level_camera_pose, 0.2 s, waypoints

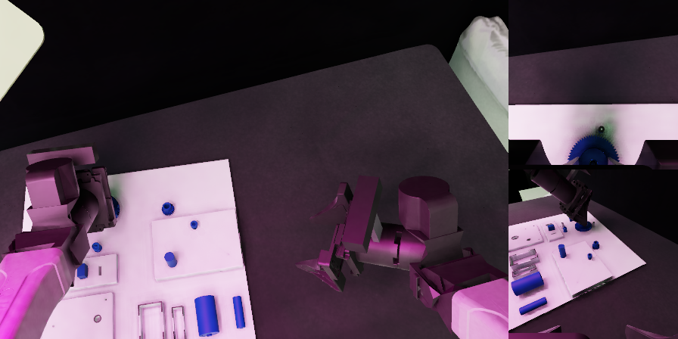R 93 661 217, -86 42 30, 33 0 94, 73. L -269 735 303, -11 70 70, 99 0 15, 30. Camera 769, 1 89 46, 100 -1 0
R523665304414542530533500594073 L433684326489570570599500515030

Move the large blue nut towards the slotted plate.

R523665304414542531533500594074 L433685325490571569599501514000
